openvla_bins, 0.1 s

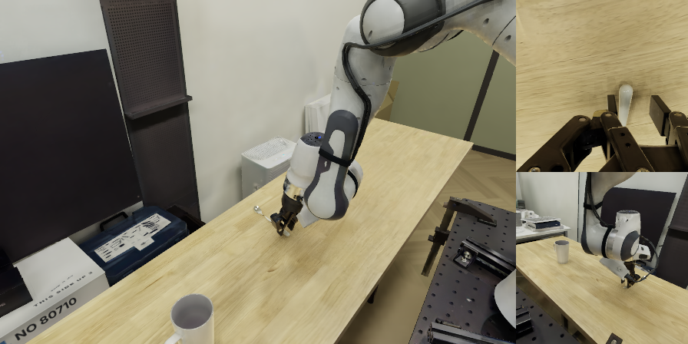R 83 172 1025, -16 73 66, -80 30 -52, 34. Camera 707, 0 -85 -52

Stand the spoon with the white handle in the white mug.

128 129 129 128 128 128 104
